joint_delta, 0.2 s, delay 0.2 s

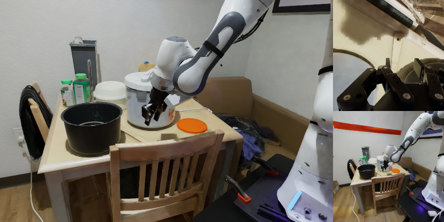R joints 6 10 12 -138 -19 164 24, 537 184 125, 29 3 -96, -17 99 -2, 48. Camera -63 650 506, 68 -62 -40, -65 -75 5

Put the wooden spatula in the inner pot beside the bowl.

R539577445505424574579501
